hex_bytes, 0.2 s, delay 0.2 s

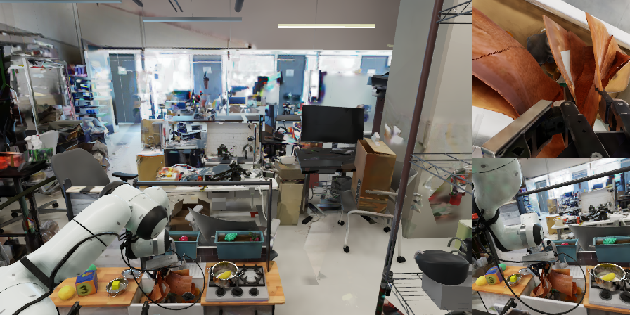R -374 935 1045, -2 100 -1, -90 -2 -43, 29. Camera 1099, 0 28 96, 100 0 0

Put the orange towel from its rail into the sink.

7F57F380480C8037FCFF8
